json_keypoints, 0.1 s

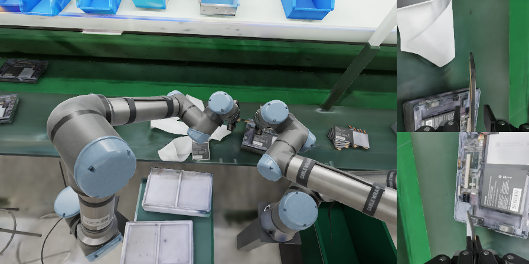R 392 -298 167, 49 -9 -87, -86 15 -50, 5. L 409 -201 165, 43 -34 -84, 85 -16 50, 30. Camera -193 -28 975, 54 0 -84, 4 -100 3
{"right": {"points": [333.8, -286.8, 271.3, 402.9, -299.5, 173.2, 381.7, -295.8, 160.9]}, "left": {"points": [358.2, -160.5, 266.2, 430.7, -204.8, 177.8, 388.2, -197.0, 153.1]}}

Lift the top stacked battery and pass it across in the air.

{"right": {"points": [333.8, -286.8, 271.3, 401.7, -299.3, 172.5, 382.9, -296.1, 161.6]}, "left": {"points": [362.0, -162.0, 262.3, 422.0, -204.0, 166.6, 404.8, -200.8, 156.6]}}
